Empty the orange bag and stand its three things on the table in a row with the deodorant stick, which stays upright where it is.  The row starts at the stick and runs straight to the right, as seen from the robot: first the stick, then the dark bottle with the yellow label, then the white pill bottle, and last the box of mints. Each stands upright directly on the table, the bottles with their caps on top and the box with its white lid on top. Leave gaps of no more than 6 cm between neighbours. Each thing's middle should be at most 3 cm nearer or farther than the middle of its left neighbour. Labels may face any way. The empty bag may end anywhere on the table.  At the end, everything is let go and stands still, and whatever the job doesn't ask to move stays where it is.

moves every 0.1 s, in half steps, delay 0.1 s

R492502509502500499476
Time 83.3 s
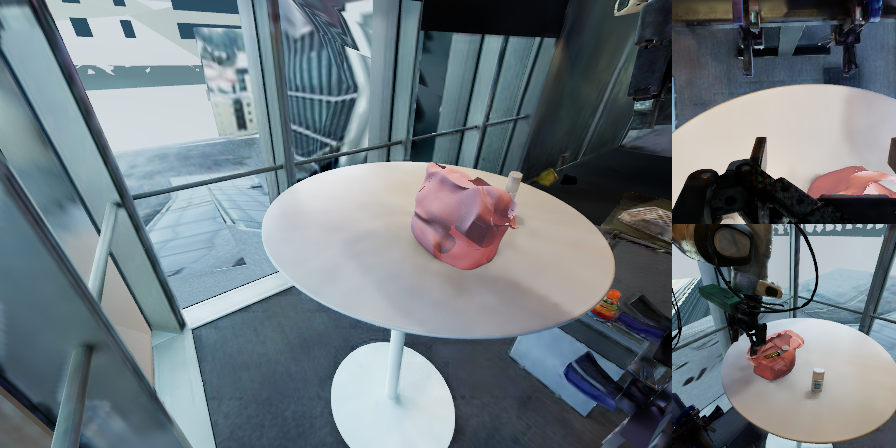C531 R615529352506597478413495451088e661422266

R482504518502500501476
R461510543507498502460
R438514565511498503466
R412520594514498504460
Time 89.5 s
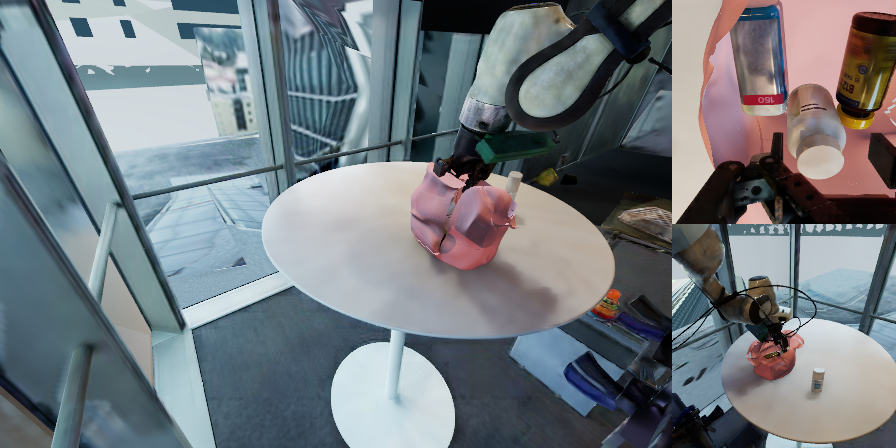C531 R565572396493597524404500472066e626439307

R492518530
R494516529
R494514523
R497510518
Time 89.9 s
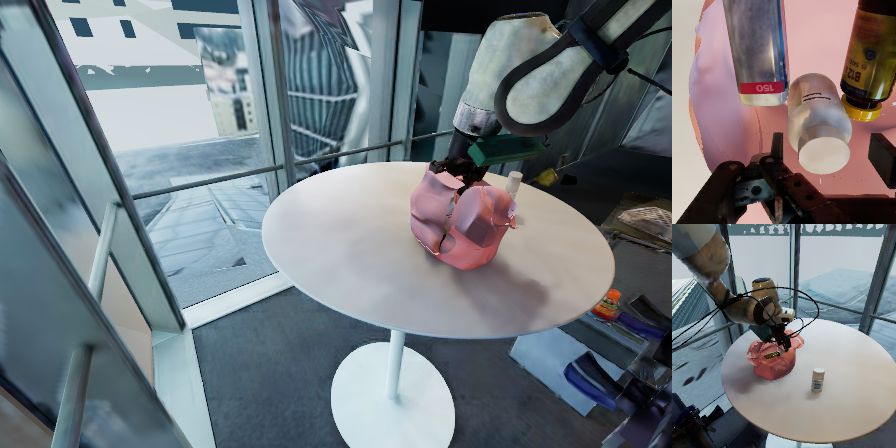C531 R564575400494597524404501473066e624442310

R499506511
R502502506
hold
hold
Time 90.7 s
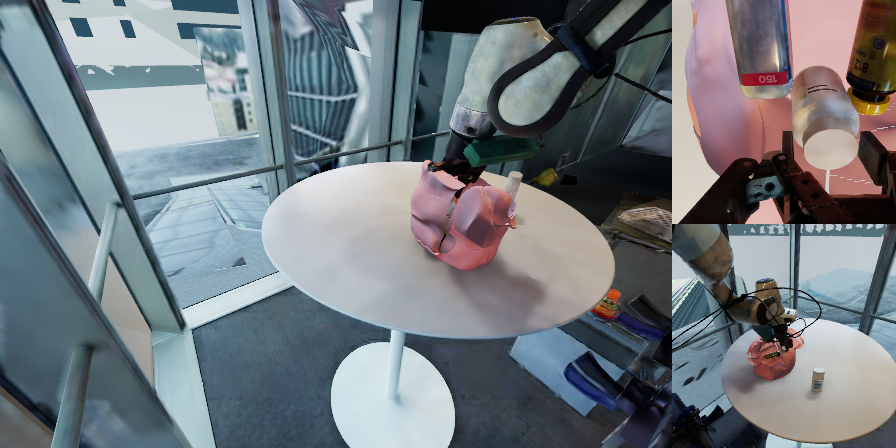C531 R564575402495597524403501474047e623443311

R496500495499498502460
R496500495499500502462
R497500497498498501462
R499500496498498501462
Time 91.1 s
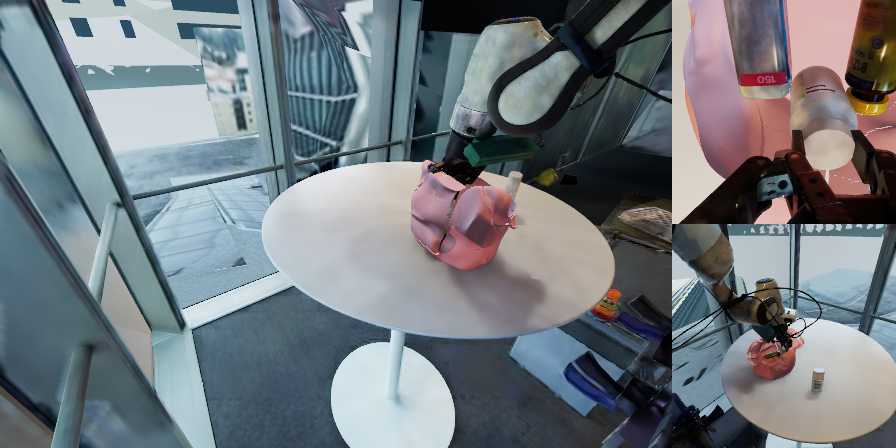C531 R564575402494597524403500474039e623443312

hold
hold
hold
hold
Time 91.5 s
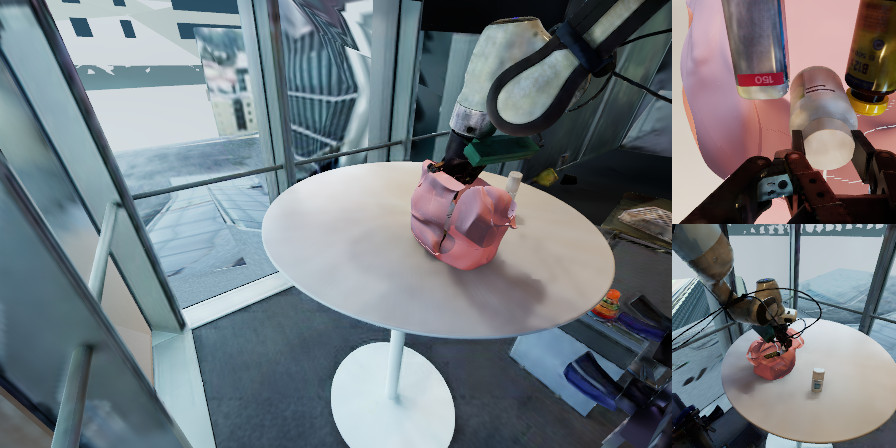C531 R564575401494597523404500473039e623443312

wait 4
R502492499
R499484498
R501462496
R501442496498500499490
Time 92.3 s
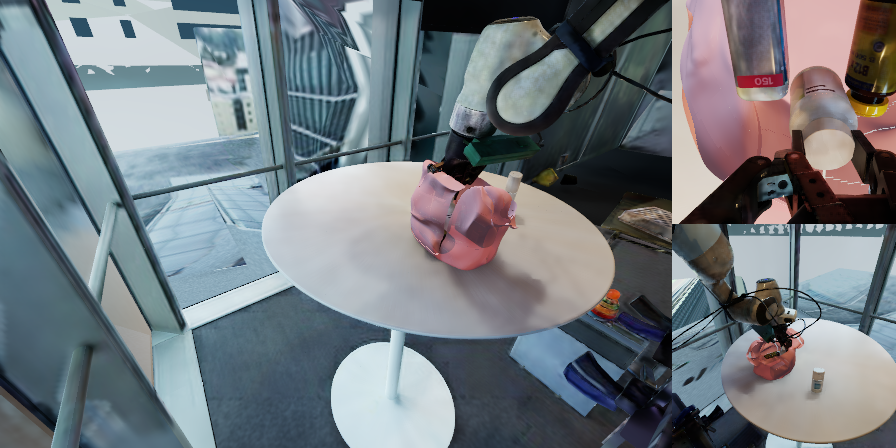C531 R564575401494597522404500473039e624443311

R503412495496500499490
R506388494
R517370488495500504490
R528364481491500505490
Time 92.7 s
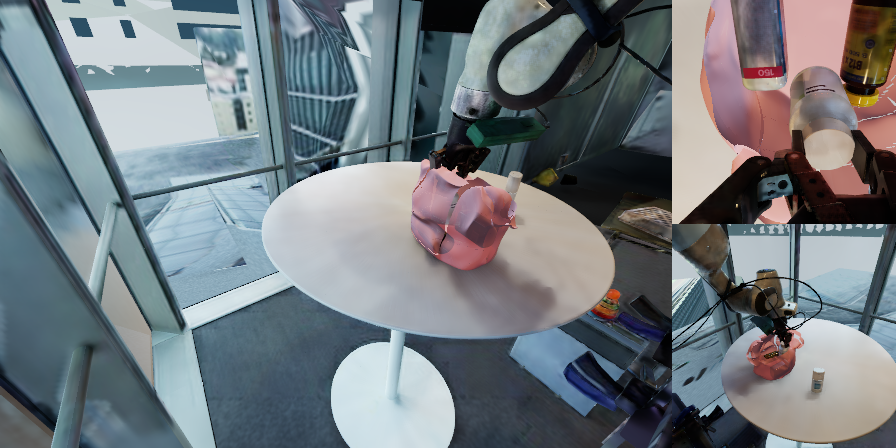C531 R564564400495598519404500473039e628438307

R547364477487500506490
R562368477487500506490
R584386495490500507490
R600404511494500506490
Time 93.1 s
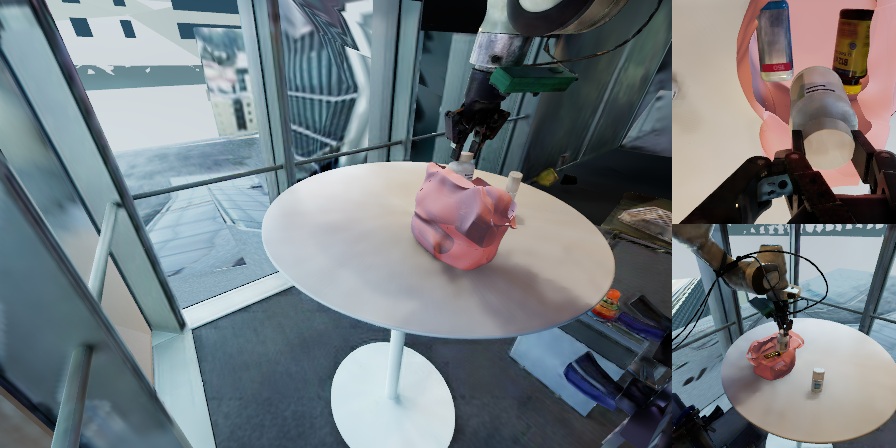C531 R571545398492599511404495473039e636432301

R621436540501502502490
R635460565506502500490
R647480589511504496490
R653490604513504496490
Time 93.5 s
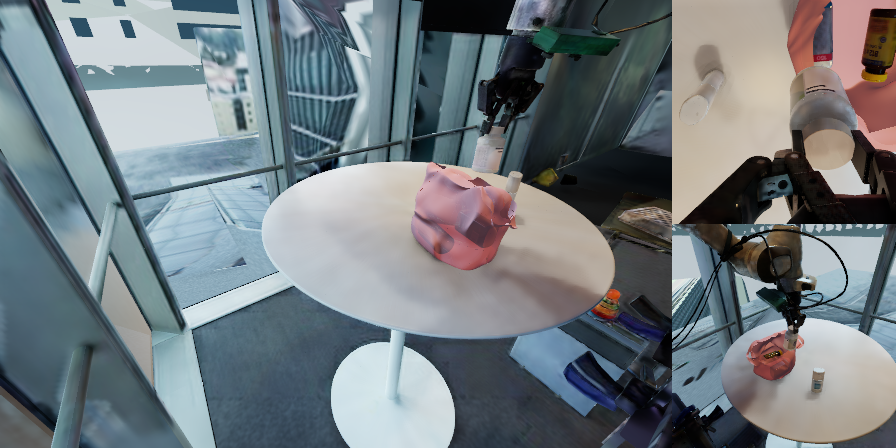C531 R590537406491599512404494473039e643429298

R652492614517504495490
R648490626520502496490
R642498634519504494490
R638510637519506494490
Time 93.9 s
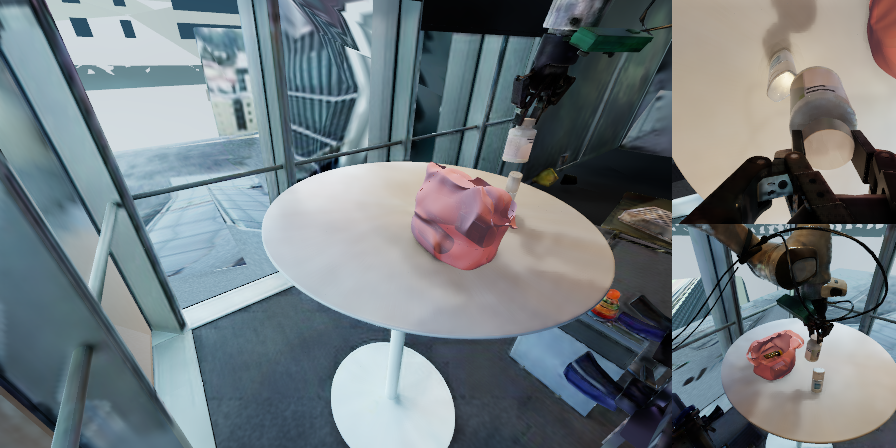C531 R614535420493598517403498475039e647430301

R630528638517508495490
R623544636513510496490
R605568623511512496490
R588586611510512497490
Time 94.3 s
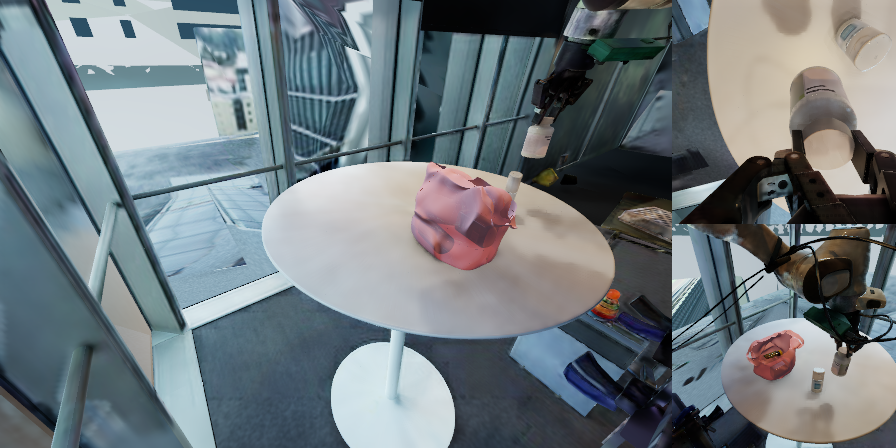C531 R634541435496598521402500479039e649435310

R561606590510510497490
R542618575510508497490
R520618559510504497490
R508612548508502498490
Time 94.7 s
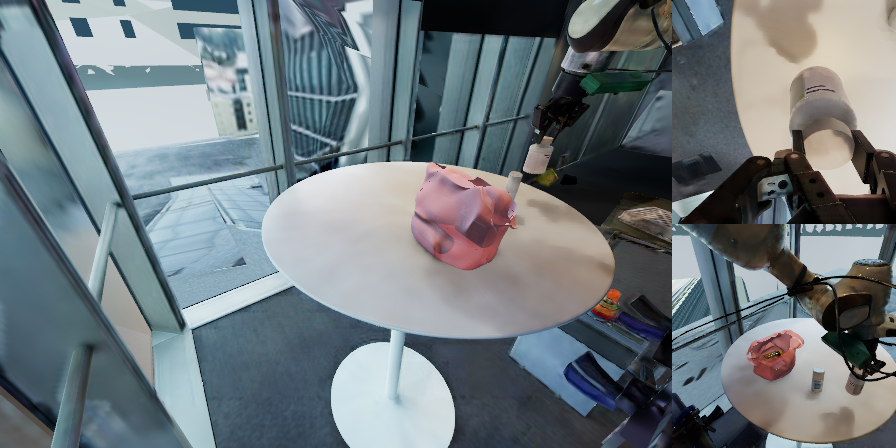C531 R642558442497598521401501483039e648443321

R503590543508502500490
R502570539510502499490
R504542539510502499490
R503522537510500499490
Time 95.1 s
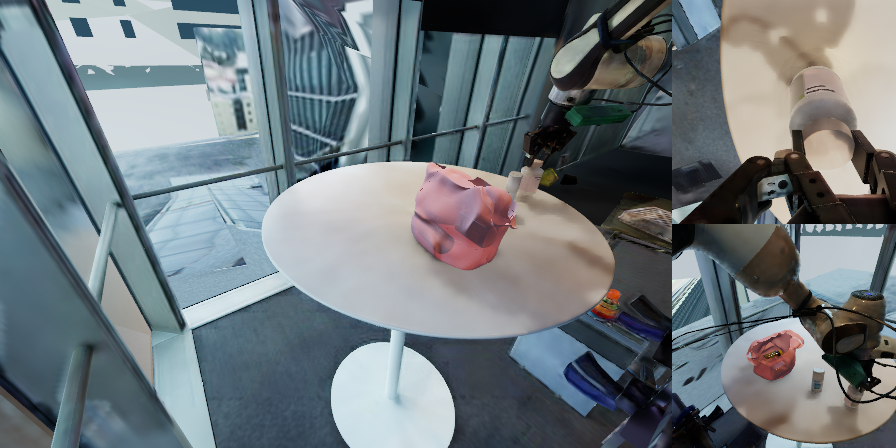C531 R642571443497598521401501484039e647449327

R502504535510500499490
R504494532510500499490
R504492528510500499490
R504494526508500500490
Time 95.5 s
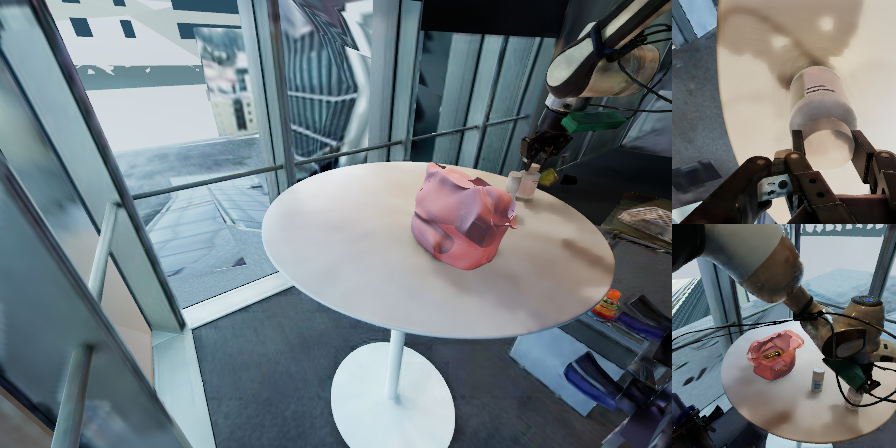C531 R642573444497598521401501484039e647451329

R504494526508502500490
R505496522506502498490
R503500516
R500502508
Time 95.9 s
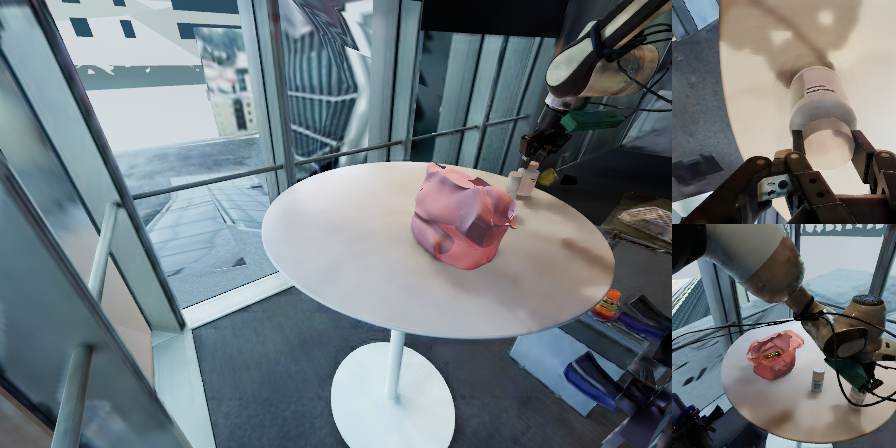C531 R642572447497597524401501484039e647452330

R501502504
hold
hold
hold
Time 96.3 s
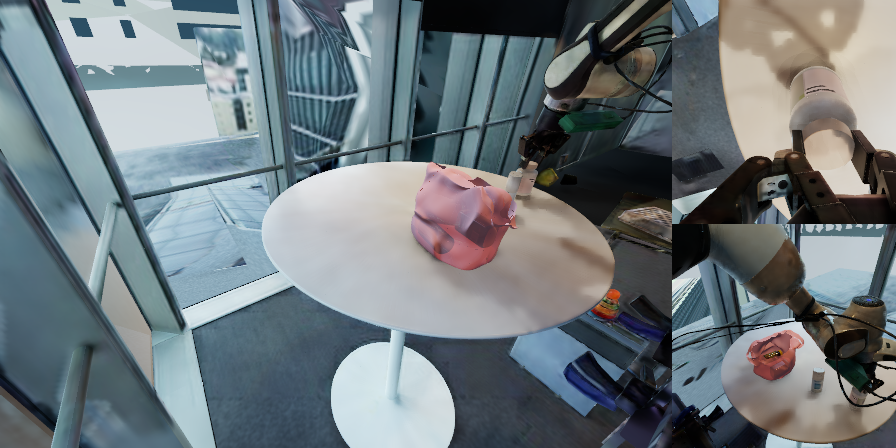C531 R643573448498597524401502484039e647452330

hold
hold
hold
hold
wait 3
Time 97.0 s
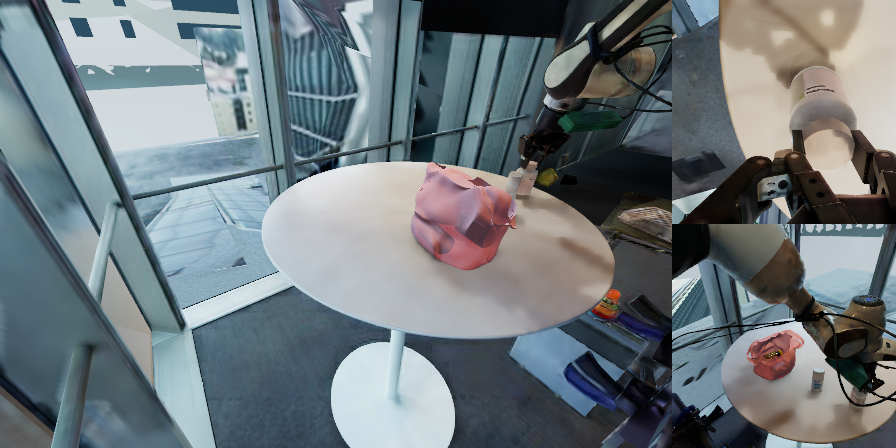C531 R642573448498597525401502484039e647452330

R503500497
R503500497
R503500497
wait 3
R501504496
R501508496
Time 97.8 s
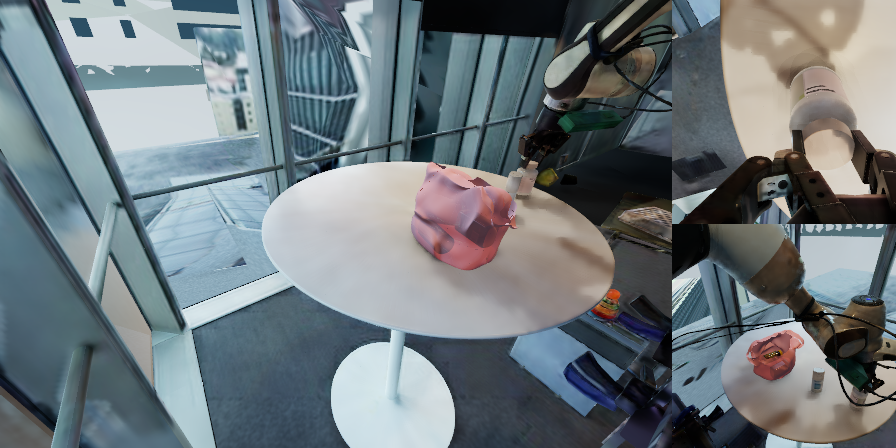C531 R643573448498597525401502484039e647452330

R499514496
R499518498
R499520498
R500520500
R499518502
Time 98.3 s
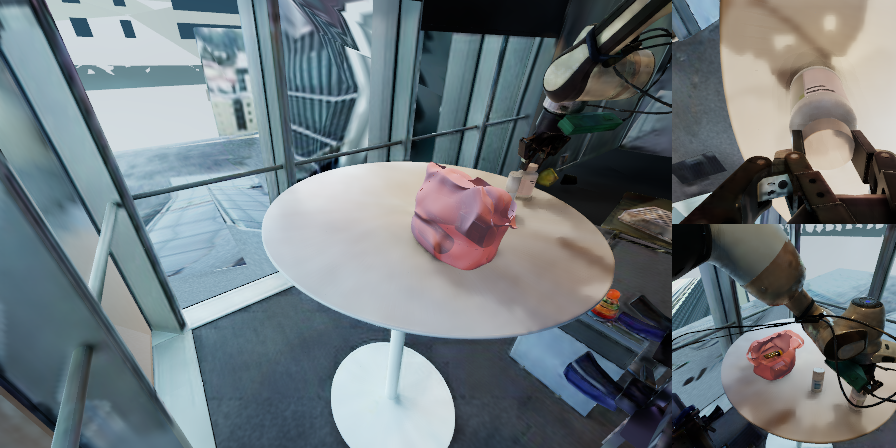C531 R643575447499597523401502484039e646453330

R499518504
R500500500500500500490
hold
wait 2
R500500500500500500522
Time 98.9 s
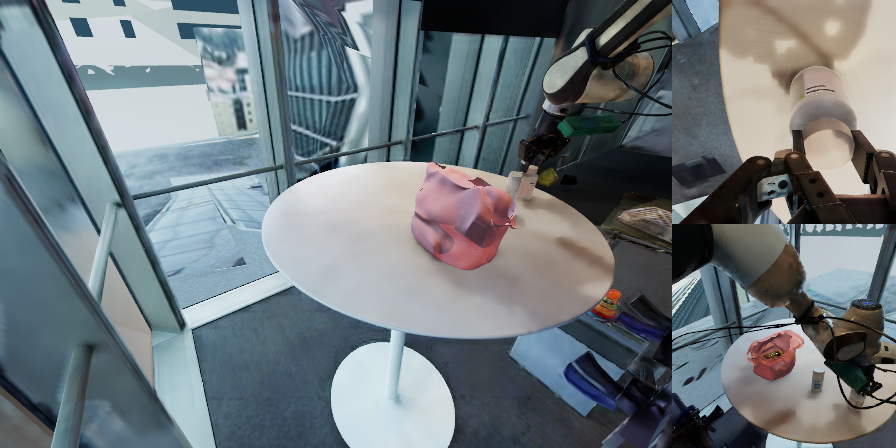C531 R643576447499597523401502484039e646453331

R500498500500500500522
R500486500500500500522
R500474500500500500514
R494448495498500501505
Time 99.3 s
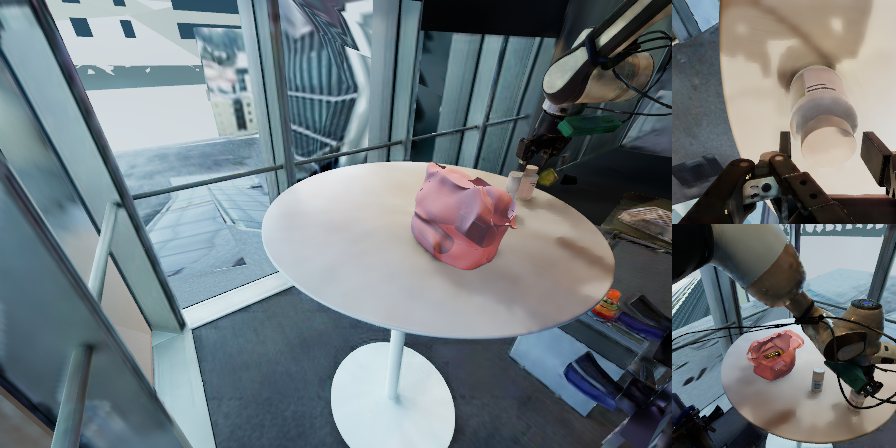C531 R643575447499597523401503484058e646453330

R491426490
R468406472492498502500
R450396455487496504500
R418398429480494504494
